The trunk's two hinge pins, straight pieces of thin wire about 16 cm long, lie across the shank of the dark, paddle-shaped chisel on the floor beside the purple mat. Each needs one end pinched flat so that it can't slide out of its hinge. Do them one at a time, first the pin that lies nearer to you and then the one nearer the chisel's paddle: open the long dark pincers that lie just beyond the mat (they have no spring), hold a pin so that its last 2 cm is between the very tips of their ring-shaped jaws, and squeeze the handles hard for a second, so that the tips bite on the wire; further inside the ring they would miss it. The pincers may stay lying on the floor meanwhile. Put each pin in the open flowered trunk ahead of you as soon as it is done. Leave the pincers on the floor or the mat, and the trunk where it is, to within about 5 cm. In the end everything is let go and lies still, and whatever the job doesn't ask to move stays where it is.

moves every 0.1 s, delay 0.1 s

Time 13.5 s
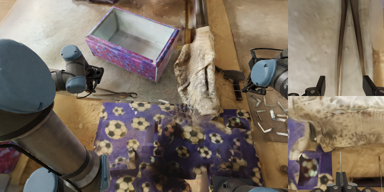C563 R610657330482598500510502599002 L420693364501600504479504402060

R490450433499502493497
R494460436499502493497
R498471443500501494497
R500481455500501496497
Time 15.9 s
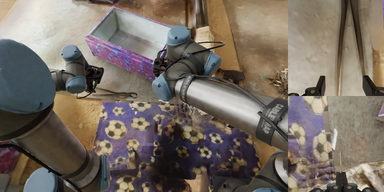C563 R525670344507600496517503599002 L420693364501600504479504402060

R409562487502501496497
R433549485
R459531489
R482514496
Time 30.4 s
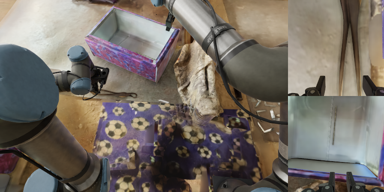C563 R531632414487599504538502592021 L427693362500600504483504402060

R561429449500495501500
R580409427500494502500
R569424429501494503500
R556441435501495502500
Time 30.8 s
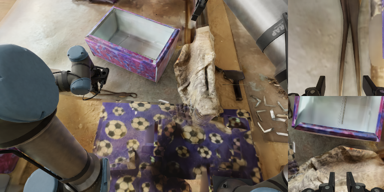C563 R553605394484599503532502595021 L427693362500600504483504402060

R541458448501496501500
R525474467
R511489485
R503497496
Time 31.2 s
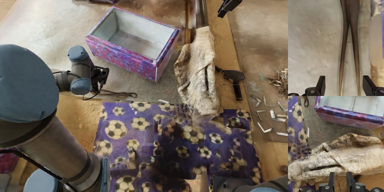C563 R567591377483598504528501596021 L427693362500600504483504402060

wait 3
R503504501
R509519507500498501500
R520542516500497501500
R531566522500495501500
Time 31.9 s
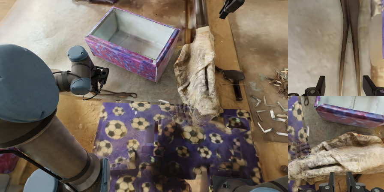C563 R569594378482598504527501596021 L427693362500600504483504402060

R542586522499495501500
R551599516500494502500
R558609508500494502500
R562613497501493502500
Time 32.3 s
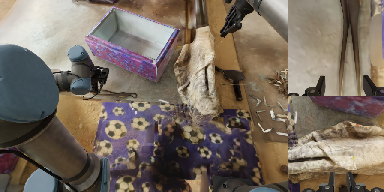C563 R585625384480598502520502598021 L427693362500600504483504402060

R563613485500493503500
R562608473500493503500
R556599465501493503500
R548585461501494502500
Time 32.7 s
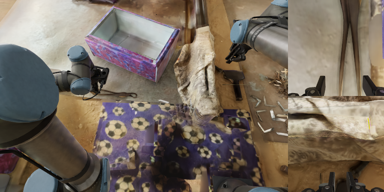C563 R608665378477597501511501599021 L427693362500600504483504402060

R538569462501495502500
R528552467501497502500
R517532478
R507514490
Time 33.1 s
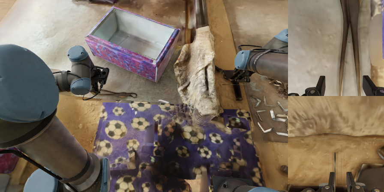C563 R621689365474597501505500600021 L427693362500600504483504402060

R502504498
hold
hold
hold
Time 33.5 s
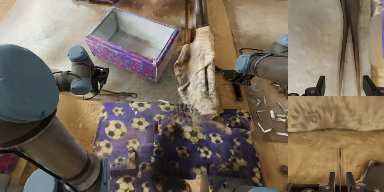C563 R622691363474597502505500600021 L427693362500600504483504402060

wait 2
L497501502
R500501500 L494502505
R499501500 L492503507
L492504507500499499500
R499502500 L492504506
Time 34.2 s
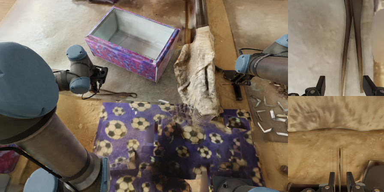C563 R622691364474597502505500600021 L425693364500600504483504402060

R499502499 L492504506
R499502499 L493504506
L493504506500499500500
R499501500 L492504506
